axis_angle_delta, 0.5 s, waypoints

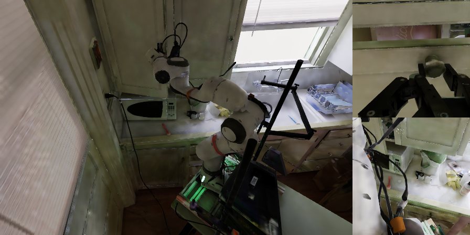R 525 -110 720, 74 -68 -4, -1 4 -100, 33. Camera -270 655 1197, 48 -55 -69, -76 -65 0

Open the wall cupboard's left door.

position: -3.2 14.0 0.0; rotation: -0.67 0.73 -0.14 1.6; gripper: 0.0
